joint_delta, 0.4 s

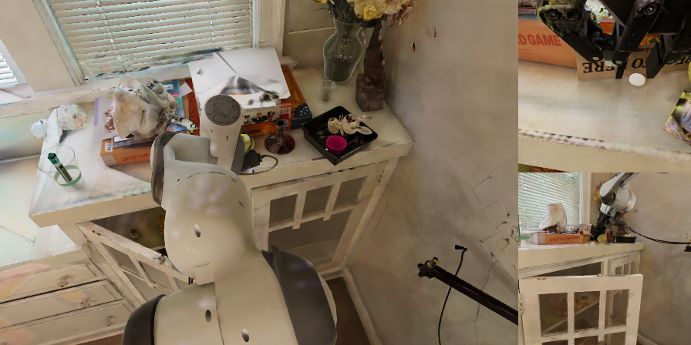R joints 3 32 -20 -93 26 153 -27, 782 -202 33, 50 -7 -86, -9 -100 3, 31. Camera 148 -3 747, 55 -30 -78, -48 -88 0

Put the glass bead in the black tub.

R499541491552489472526501
